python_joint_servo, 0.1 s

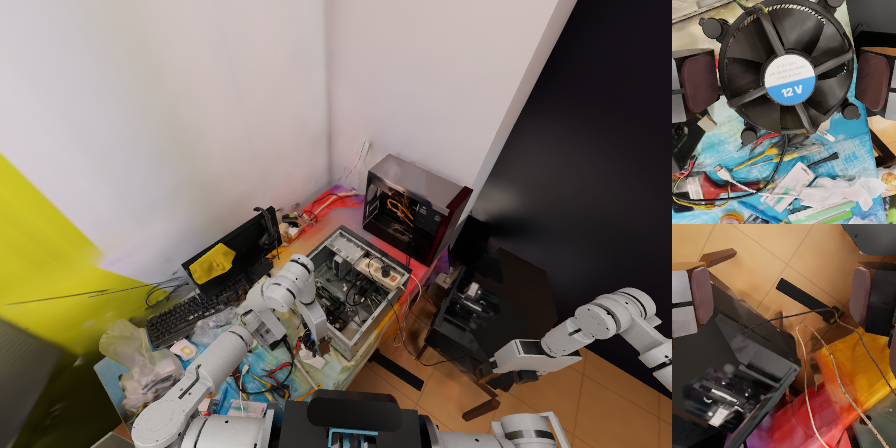R joints 82 40 108 106 -50 86 -158, 230 -475 309, 1 0 -100, 1 100 0, 101. L joints -155 -109 136 -108 -78 142 -57, 335 124 256, -4 -2 -100, -84 -55 5, 84. Camera -41 29 1313, 66 4 -75, 6 -100 0
right.servo_j([1.437, 0.698, 1.881, 1.843, -0.880, 1.492, -2.756])
right.gripper.move(0.101)
left.servo_j([-2.702, -1.895, 2.379, -1.891, -1.358, 2.479, -0.989])
left.gripper.move(0.084)

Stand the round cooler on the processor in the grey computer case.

left.servo_j([-2.717, -1.863, 2.365, -1.778, -1.233, 2.399, -0.849])
left.gripper.move(0.083)
